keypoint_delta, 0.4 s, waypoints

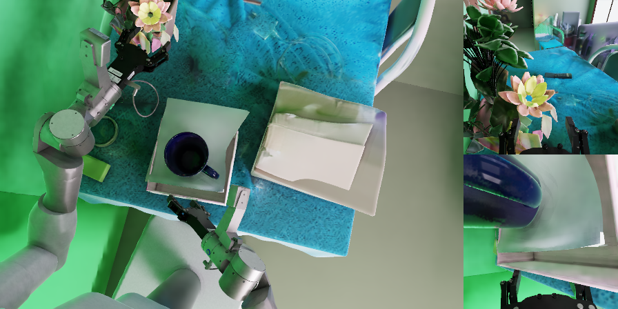R -131 916 43, -58 56 60, 63 77 -11, 70. L -176 706 377, 50 24 83, 86 0 -51, 70. Camera 968, -1 98 18, 100 1 0

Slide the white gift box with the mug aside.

R484498538516500519512501506
